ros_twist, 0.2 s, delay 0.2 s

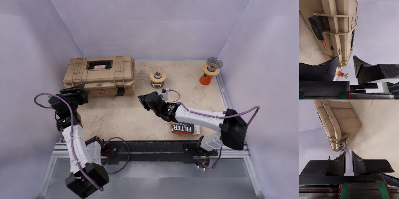R 268 57 181, 78 39 -50, -39 -32 -86, 18. L 291 374 246, 93 17 -32, 32 6 95, 52. Camera -110 11 854, 48 -1 -88, 0 -100 1

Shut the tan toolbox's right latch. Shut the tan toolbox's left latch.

right_twist: {linear: {x: -0.026, y: 0.184, z: -0.057}, angular: {x: 0.03, y: -0.13, z: 0.03}}
right_gripper: {position: 0.000}
left_twist: {linear: {x: -0.077, y: 0.126, z: -0.130}, angular: {x: -0.08, y: 0.31, z: 0.46}}
left_gripper: {position: 0.000}
